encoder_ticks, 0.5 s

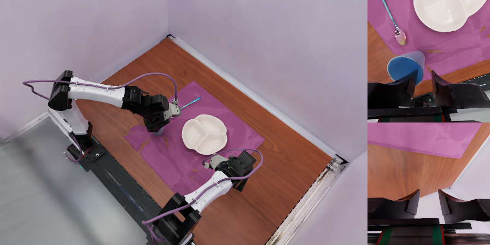R joints -1 81 55 -35 -7 -104, 355 -322 106, 47 11 -87, 85 23 48, 52. L joints -44 89 70 -48 -11 -10, 257 94 119, 41 -13 -90, -49 -86 -9, 36. Camera -99 -430 1192, 36 36 -86, 71 -71 0
2038,2974,2672,1654,1971,863,52,1543,3057,2840,1507,1924,1929,36

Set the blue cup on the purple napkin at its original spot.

2038,2974,2672,1654,1971,863,52,1631,3032,2999,1323,1927,1922,44
